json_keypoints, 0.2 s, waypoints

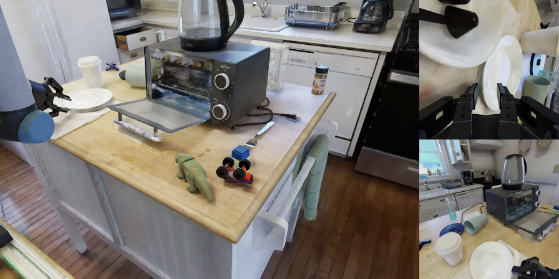R 420 278 50, 76 21 -61, 59 17 79, 28. Camera 2 -557 419, 70 45 -55, 53 -85 -2
{"arm": {"points": [328.7, 252.8, 123.2, 405.8, 274.0, 30.5, 434.2, 282.1, 68.5]}}

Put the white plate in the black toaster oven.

{"arm": {"points": [349.9, 258.2, 114.4, 426.2, 279.0, 20.8, 455.8, 287.5, 60.1]}}
